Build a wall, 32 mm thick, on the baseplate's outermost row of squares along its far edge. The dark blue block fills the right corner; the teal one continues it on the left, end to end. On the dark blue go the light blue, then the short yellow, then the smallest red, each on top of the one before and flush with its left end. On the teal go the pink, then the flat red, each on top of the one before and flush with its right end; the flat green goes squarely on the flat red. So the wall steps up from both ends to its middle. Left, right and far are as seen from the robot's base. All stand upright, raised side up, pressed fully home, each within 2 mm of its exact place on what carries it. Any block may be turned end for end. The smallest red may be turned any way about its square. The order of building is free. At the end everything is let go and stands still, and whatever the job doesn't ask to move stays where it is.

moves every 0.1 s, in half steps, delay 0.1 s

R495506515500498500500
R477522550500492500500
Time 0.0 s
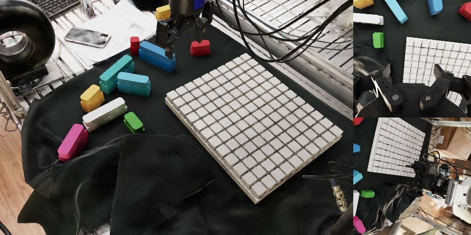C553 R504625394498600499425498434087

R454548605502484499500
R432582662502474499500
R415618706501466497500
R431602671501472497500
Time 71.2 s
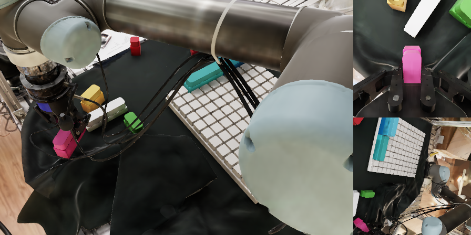C553 R434662360500600500405500531032

R498488501
R500492500
R500494500
hold
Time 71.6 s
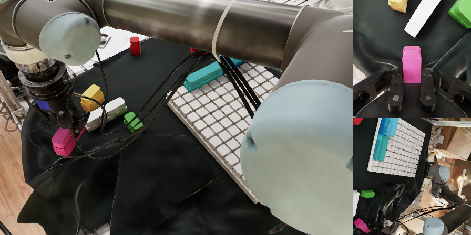C553 R434661360500600500405500531032

hold
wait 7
R515498520499504498490
R558488575499516498490
R626474647499532498490
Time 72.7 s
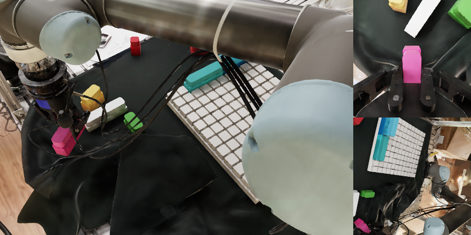C553 R435661361500600500405500532032

R708458719500550500490
R688460691500544500490
R645470642500534500490
R693464657500542500490
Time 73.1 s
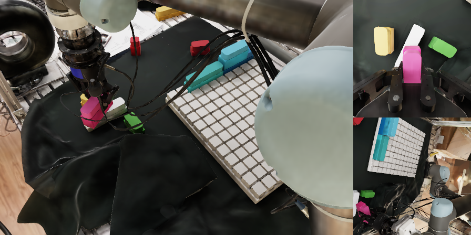C553 R453657381500600500411500546032

R757456681500554500490
R728462653500548500490
R678470614500536500490
R710468611500542500490
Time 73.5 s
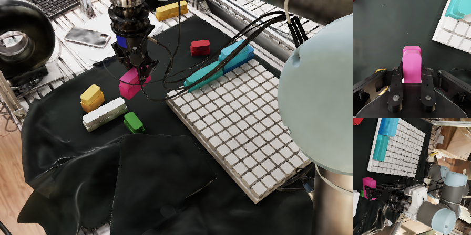C553 R477653401500600500421500562032

R744466609500548500490
R709472588500540500490
R714472579500542500490
R672478556500534500490
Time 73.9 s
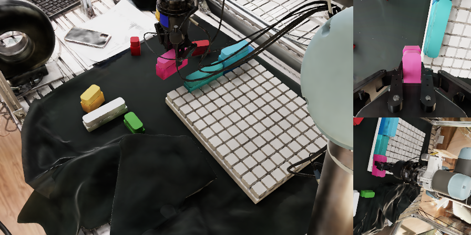C553 R502649413500600500433500575032

R623484537500524500490
R579490521500514500490
R544494510500508500490
R522496503
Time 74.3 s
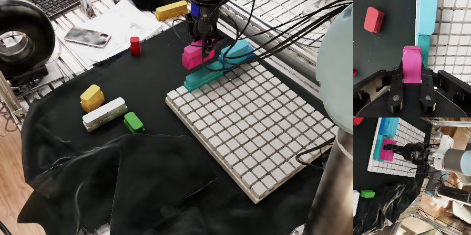C553 R519647419500600500442500582032

R511498500
R504498501
hold
hold
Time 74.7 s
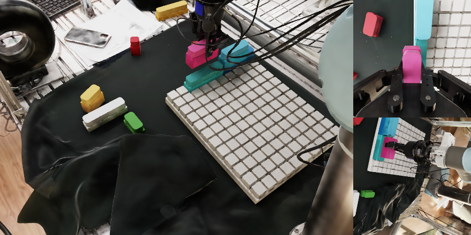C553 R521647419500600500443500582032

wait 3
R506502494
R516508486
R525512481
R531516479
R529516479
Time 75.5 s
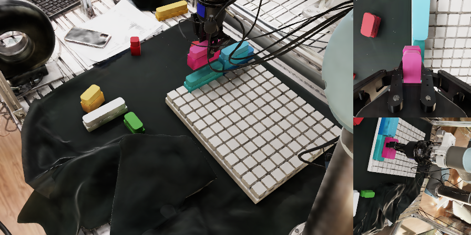C553 R522648418500600500443500582032

R523518486
R516520490
R512522498
R511524500
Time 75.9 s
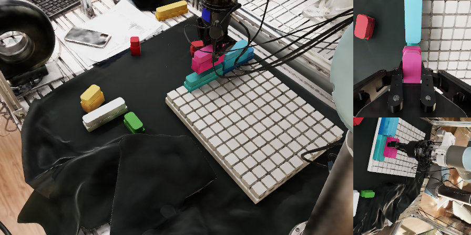C553 R525649416500600500443500582032

R510524503
R508524504
R505524502
R503524503
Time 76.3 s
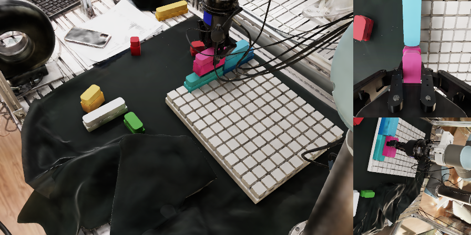C553 R526652416500600500443500582032

R503526501
R503524501
R502524499
R502522499
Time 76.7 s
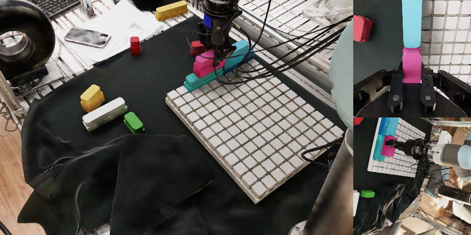C553 R526654416500600500443500582032

R500520500
R500518500
R502518499
R502518499
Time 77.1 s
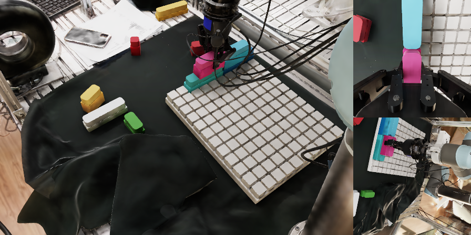C553 R526655417500600500443499582032

R500516500
R500516500
R500516500
R500514500
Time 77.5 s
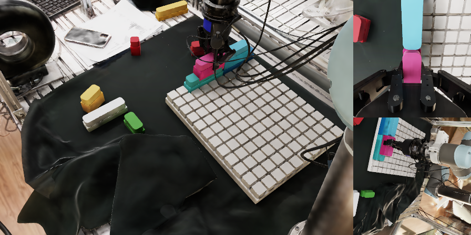C553 R526657417500600500443500582032

R499514498
R501514497
R501514497
R501514497
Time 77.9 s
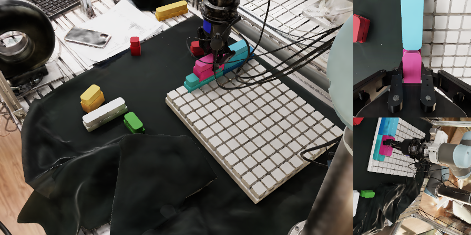C553 R526658417500600500443500582032

R500514500
R500514500
R500512500
R500510500
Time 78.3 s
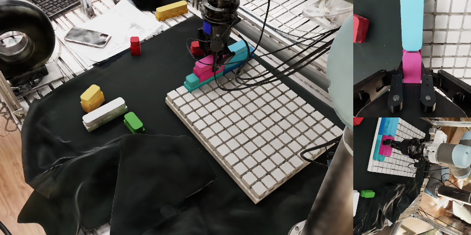C553 R526659416500600500443500582032

R500508500
R500506500
R499506498
R501506497
R501506497
R501506497
R501506497
R501506497
R501506497
R501506497
R501504497
R501504497497502499525
R501502497497502499525
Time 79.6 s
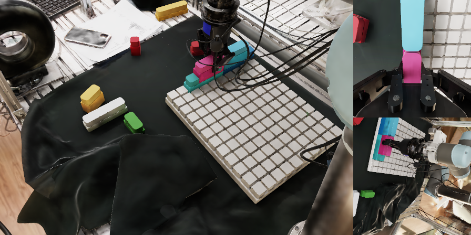C553 R526659417500600500443499582032

R501502497497502499525
R501502497499502498525
R501490497500500500525
R500474500500500500511
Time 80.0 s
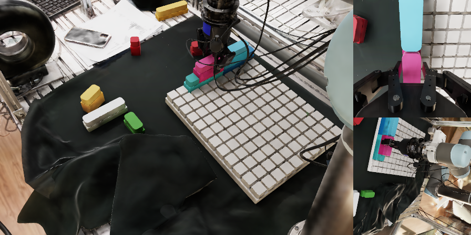C553 R527659416500600500444500583051

R500462500
R500452500
R500448500
R500448500
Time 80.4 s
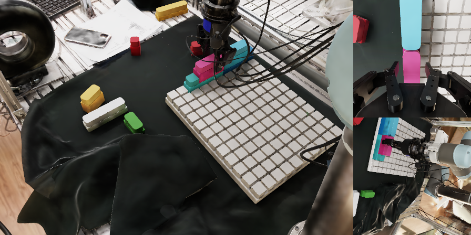C553 R527656416500600499444501583056

R500446500
R500446500
R500446500
R500446500
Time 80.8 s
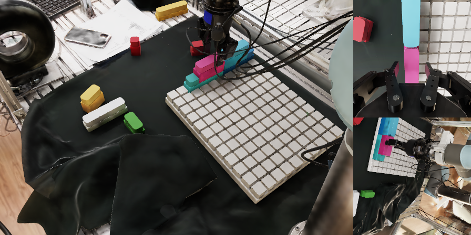C553 R527650416500600499444501583056

R500446500
R500446500
R500446500
R500446500
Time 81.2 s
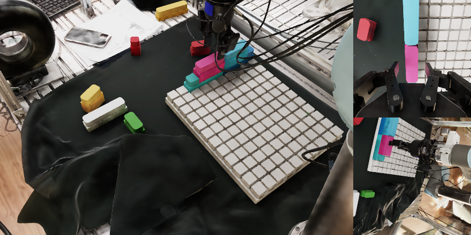C553 R527645416500600499444501583056

R500446500
R500446500
R500446500
R500446500
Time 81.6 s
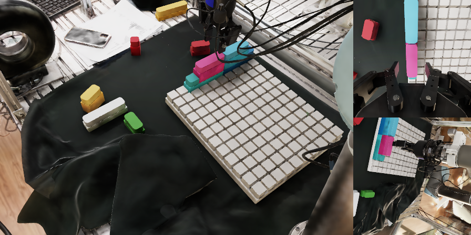C553 R527639416500600499444501583056

R499458498
R499470498
R499480498
R500488500
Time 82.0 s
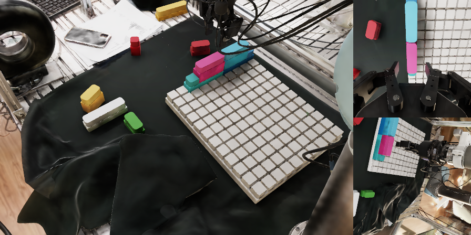C553 R527634416500600499444501583056

R500492500
R500494500
hold
hold
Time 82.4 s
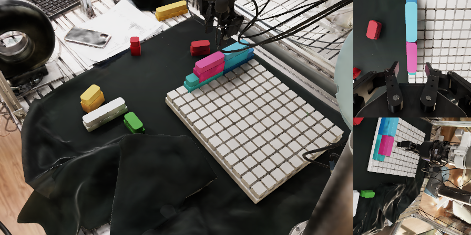C553 R527633416500600499444500583056

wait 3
R496514518500506500500
R488546568500518500500
R478594631500538500500
R471648690500556500500
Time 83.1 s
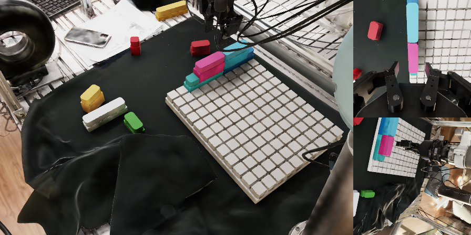C553 R526634419500600500446500584056

R475632665500548500500
R477660682500556500500
R480668672500554500500
R484654648500548500500
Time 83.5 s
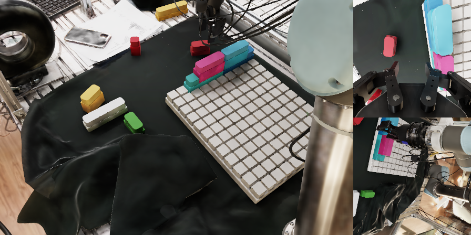C553 R523650440500600500465500594056

R490618605500534500500
R493578566500522500500
R497544535499512498500
R500524517499506498500
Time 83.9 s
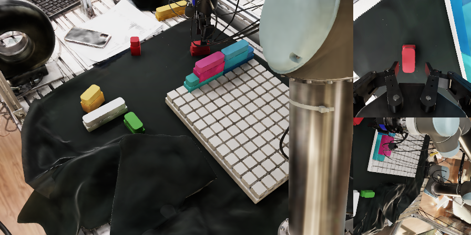C553 R521664454500600500480500598056

R501514508
R499510504
R499506503
hold
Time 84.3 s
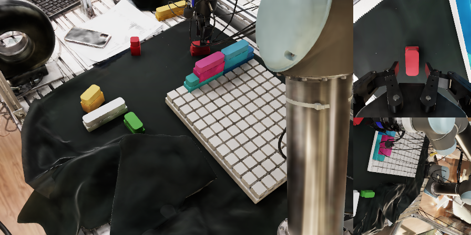C553 R522667456500600500482500598056

hold
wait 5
R501506497
R501514497
R501520497
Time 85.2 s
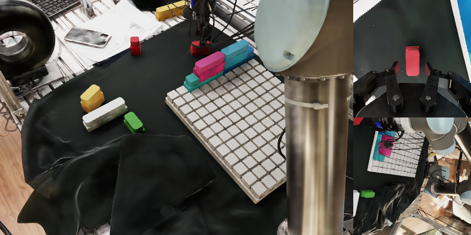C553 R521667456501600500482501598056

R500524500
R501524502
R501524502
R501524502
